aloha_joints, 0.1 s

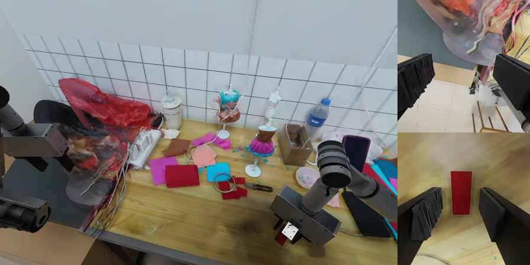R joints 134 -65 -114 -113 56 119 -66, 341 -270 32, 0 0 -100, 71 71 0, 45. L joints 38 83 -99 -111 -24 148 -33, 481 440 170, 8 0 -100, 1 -100 0, 72. Base. Camera 129 2 648, 73 0 -69, 0 -100 1
[0.668, 1.448, -1.721, -1.941, -0.416, 2.586, -0.570, 1.00, 2.337, -1.137, -1.989, -1.978, 0.978, 2.073, -1.156, 0.63, 0.000, 0.000, 0.000]

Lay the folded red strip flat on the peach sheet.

[0.668, 1.448, -1.721, -1.941, -0.416, 2.586, -0.570, 1.00, 2.334, -1.136, -1.994, -1.974, 0.973, 2.064, -1.160, 0.60, 0.000, 0.000, 0.000]
